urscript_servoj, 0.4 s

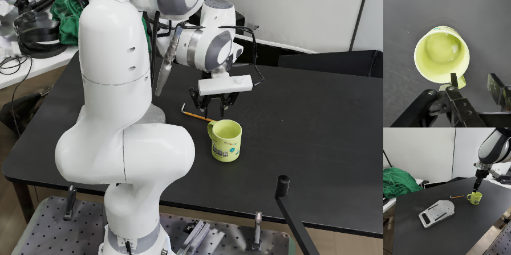R joints 15 2 -29 -148 3 151 -36, 432 -108 151, 0 0 -100, -34 94 0, 42. Camera -598 -236 1045, 72 13 -68, 18 -98 0
servoj([0.2586, 0.0349, -0.5004, -2.5836, 0.0494, 2.6310, -0.6312])
rq_move(133)

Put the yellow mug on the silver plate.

servoj([0.2314, 0.1712, -0.4544, -2.6197, 0.2252, 2.7810, -0.7740])
rq_move(136)
